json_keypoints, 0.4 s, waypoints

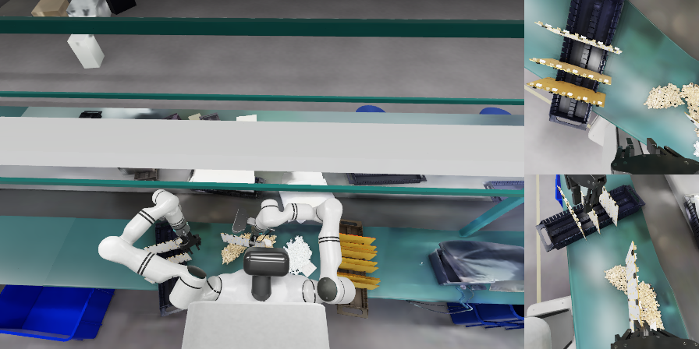R 238 57 251, 4 24 -97, 98 -17 -1, 7. L 184 302 261, -23 -15 -96, 58 -81 -1, 27. Camera -167 -16 1355, 56 3 -82, 4 -100 -1
{"right": {"points": [233.1, 27.8, 367.3, 224.6, 59.4, 251.1, 250.7, 54.8, 251.0]}, "left": {"points": [210.8, 319.6, 376.6, 197.5, 282.3, 260.8, 170.0, 320.8, 261.3]}}

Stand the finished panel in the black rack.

{"right": {"points": [228.4, 81.9, 367.2, 220.7, 113.0, 251.1, 240.6, 110.8, 250.9]}, "left": {"points": [219.5, 302.7, 380.6, 211.5, 260.2, 266.2, 177.7, 293.7, 266.0]}}
